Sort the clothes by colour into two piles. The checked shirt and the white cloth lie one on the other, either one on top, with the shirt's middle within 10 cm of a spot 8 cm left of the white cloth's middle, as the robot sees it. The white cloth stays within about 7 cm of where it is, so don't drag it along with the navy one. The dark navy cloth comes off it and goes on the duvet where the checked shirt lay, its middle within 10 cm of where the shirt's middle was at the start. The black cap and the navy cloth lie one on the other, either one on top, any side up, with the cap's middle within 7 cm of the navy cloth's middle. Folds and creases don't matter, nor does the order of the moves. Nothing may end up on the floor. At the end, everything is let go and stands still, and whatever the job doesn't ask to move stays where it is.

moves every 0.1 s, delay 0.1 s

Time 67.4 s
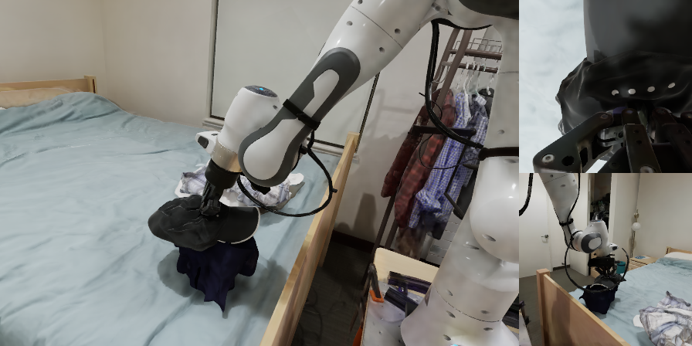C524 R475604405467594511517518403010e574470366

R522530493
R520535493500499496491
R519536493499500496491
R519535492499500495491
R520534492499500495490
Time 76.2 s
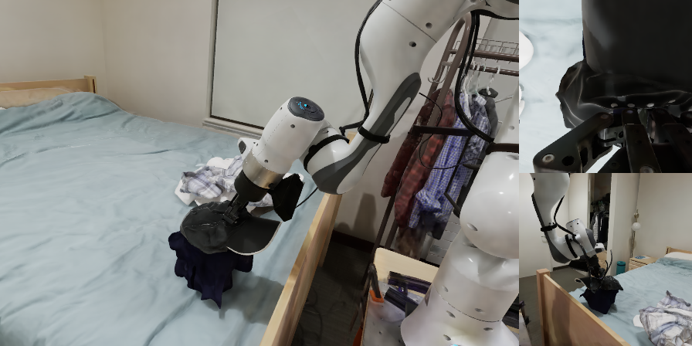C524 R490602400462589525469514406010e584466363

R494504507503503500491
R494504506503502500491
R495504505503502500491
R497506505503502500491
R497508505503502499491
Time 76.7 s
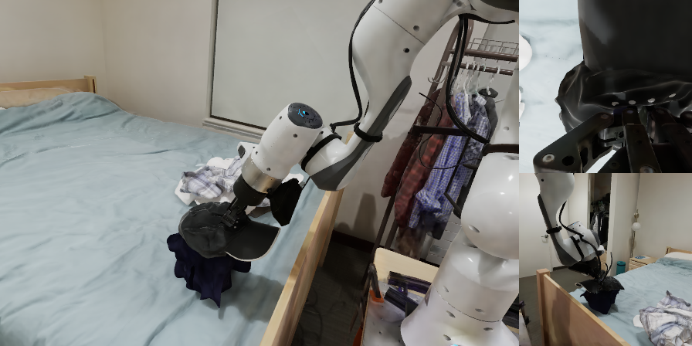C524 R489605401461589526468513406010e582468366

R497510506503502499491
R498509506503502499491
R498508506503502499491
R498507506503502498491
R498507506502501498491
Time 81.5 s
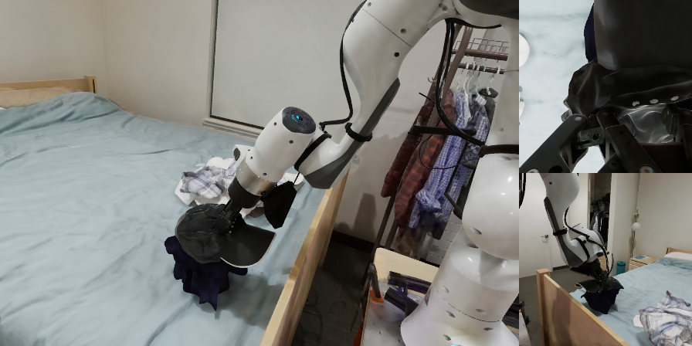C524 R486606402461588526467513407046e579469368

R501496501503500498500
R502496501503500498500
R502496501503500498500
R502496501503500498500
R502497500503500498500
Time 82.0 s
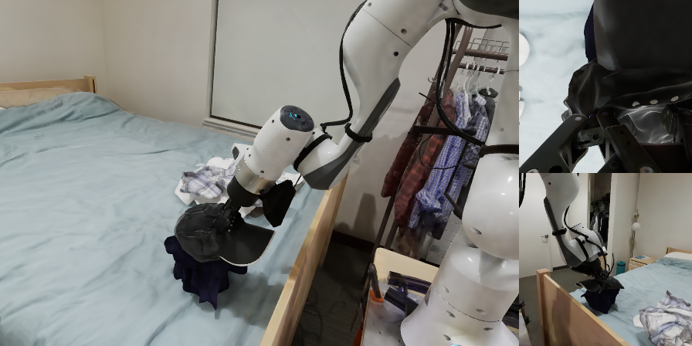C524 R486606402461588526467513407046e579469368

R503497500503500498500
R503497500503500498500
R502497501503500498500
R502496501503500498500
R502496501503500499500
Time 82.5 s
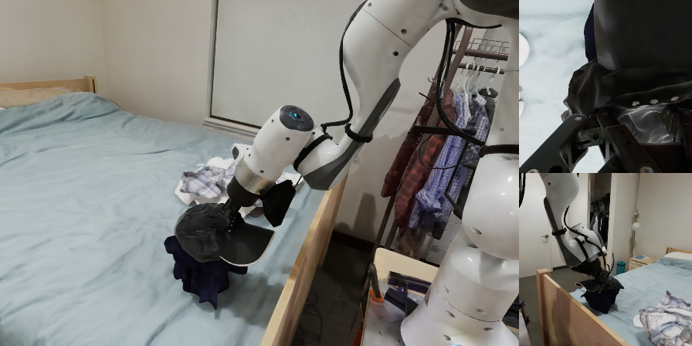C524 R486606402461588526467513407046e579469368

R502496501503500499500
R502497500503500499500
R502497500503500499500
R503492500503500499500
R503488500503500499500
R504483500503500499500
R504480500503500499500
R504481499503500499500
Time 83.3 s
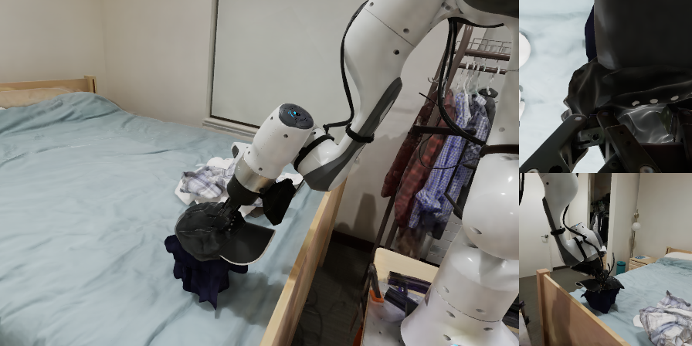C524 R486605402462589526467513407046e580469368

R503483499503500499500
R502485498504499500500
R502485499504499500500
R501485500504499500500
R501484500504499500500
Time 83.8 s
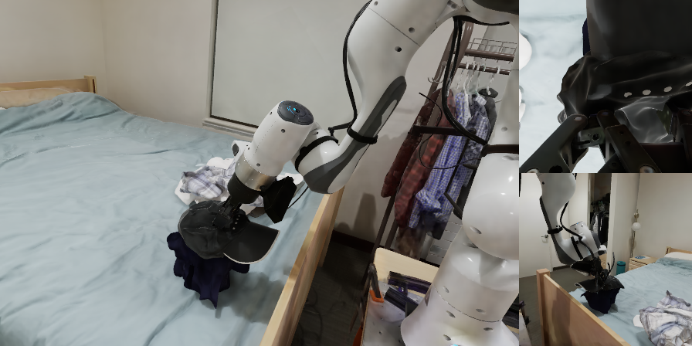C524 R486604402463589526467513407046e581468366

R501485500504500500500
R502489500503501500500
R502494501
R501498501
hold
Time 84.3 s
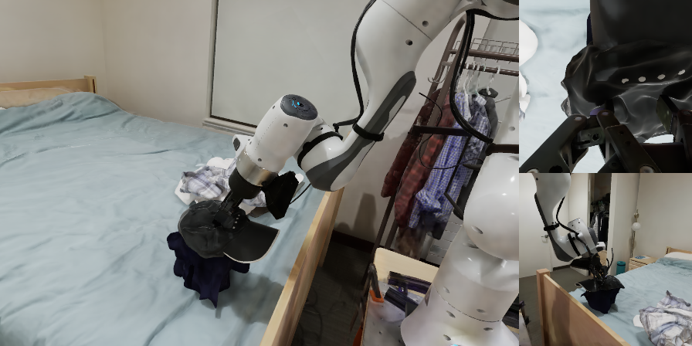C524 R487600402463588529467516407046e584466363

R499503501
R499503501
R498503500
R498503500
R498503500
R498503500
R498502500
R498501501
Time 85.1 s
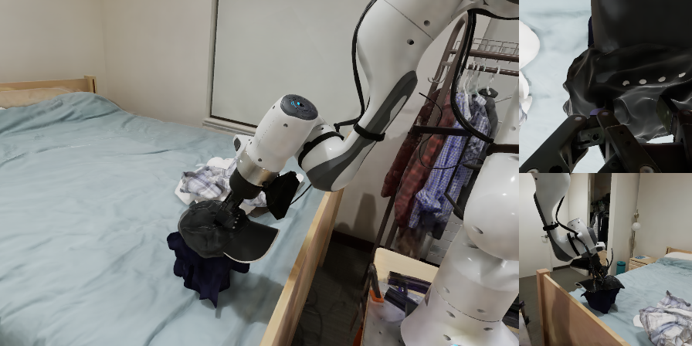C524 R487601402463588529466516407046e584466362

R497500501
R497499501
R498499501
hold
hold
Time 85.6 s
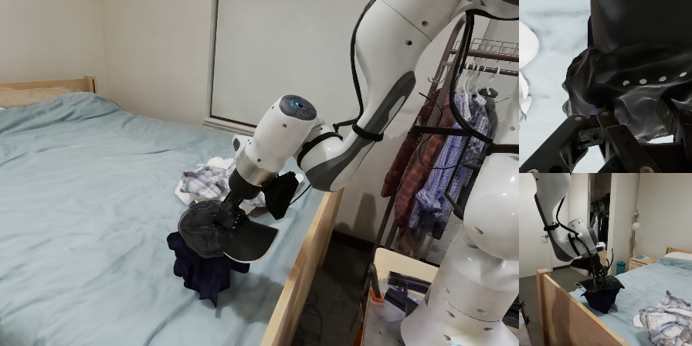C524 R487601402463588529466516407046e584466363

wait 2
R501485499
R501483500
R504472498
R509473497
R515459495499498496500
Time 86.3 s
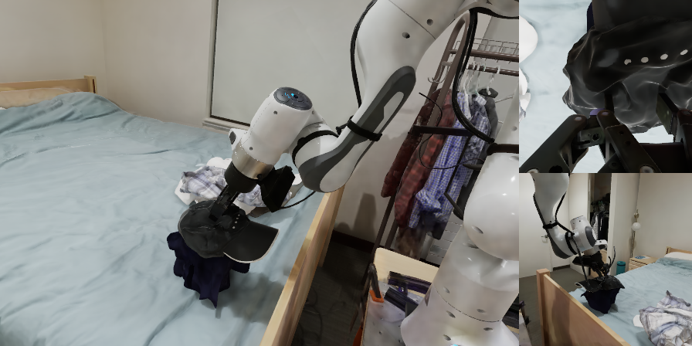C524 R484597403463589527466514407046e585466360

R519448494497498491500
R523436491493498486500e556489452
R525424487490497483500e559491457
R520435484490496487500e550494468
R517432484490496488500
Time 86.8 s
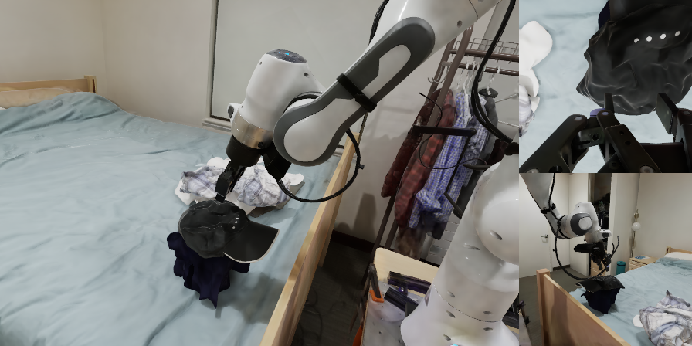C524 R488579403476595520468512406046e596463349

R518438489490497486500
R514458495492498489500
R507474500495499494500
R504490501498500497500
R504499501
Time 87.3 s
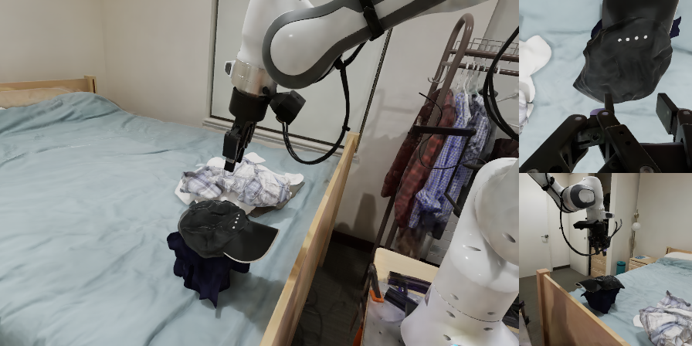C524 R492563400485598512473507404046e604462344

R504500501
R503499502
R502498502
R501498502
R500498501
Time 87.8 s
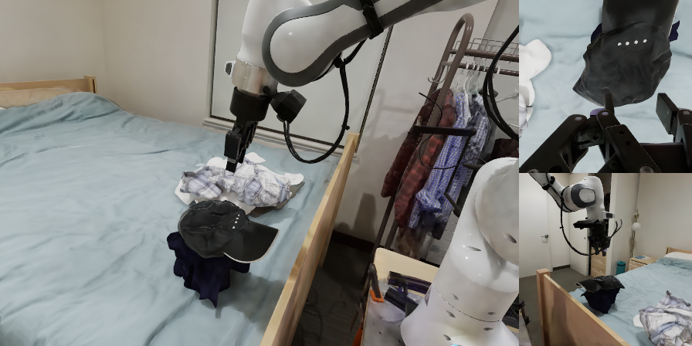C524 R493564400486598511472507404046e604462344

hold
hold
hold
hold
hold
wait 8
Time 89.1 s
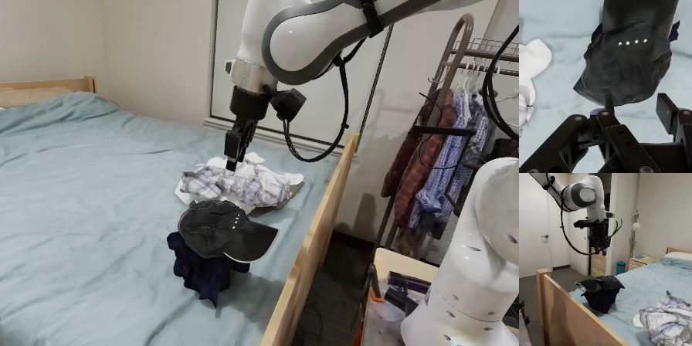C524 R492563400487598511473507404046e604462344

hold
hold
hold
hold
hold
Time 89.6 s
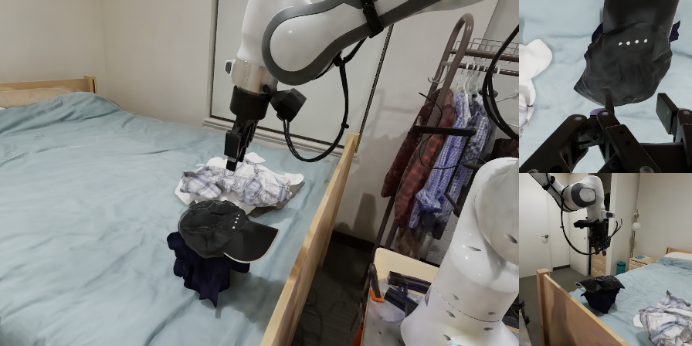C524 R492563400487598511473507404046e604462344

done
